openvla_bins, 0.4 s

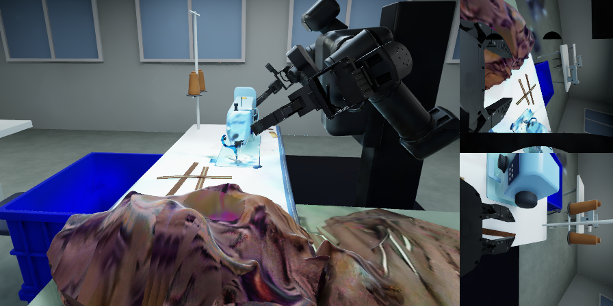R 139 -272 1759, -73 61 30, 11 -33 94, 45. L 70 -60 790, -72 42 55, 48 -27 83, 108. Camera 446, 0 -95 -32

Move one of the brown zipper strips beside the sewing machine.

105 166 163 127 163 132 104 128 128 128 128 128 128 255
